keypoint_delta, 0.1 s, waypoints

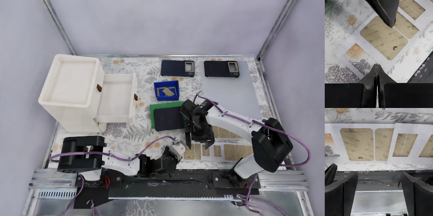R 151 882 316, 3 100 -3, 100 -3 1, 69. L 61 914 280, 66 48 58, 67 -1 -75, 0. Camera 951, -1 86 51, 100 1 0

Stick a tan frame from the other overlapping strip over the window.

R472505500488498507497504503 L497506493512477501514476502
